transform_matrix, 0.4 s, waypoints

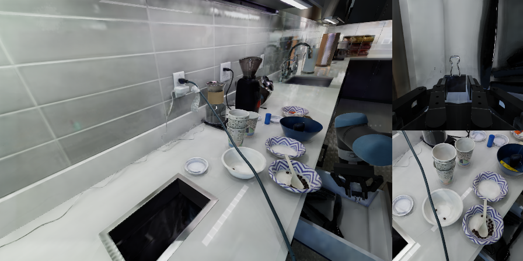R 506 -114 -86, -22 -27 -94, 61 72 -34, 28. Camera 94 433 426, 88 5 -48, 2 -100 -6
matrix: -0.764 0.608 -0.215 0.506 0.645 0.717 -0.265 -0.114 -0.007 -0.342 -0.940 -0.086; gripper: 0.028

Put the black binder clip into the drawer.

matrix: -0.769 0.599 -0.224 0.502 0.639 0.722 -0.265 -0.115 0.003 -0.347 -0.938 -0.093; gripper: 0.000
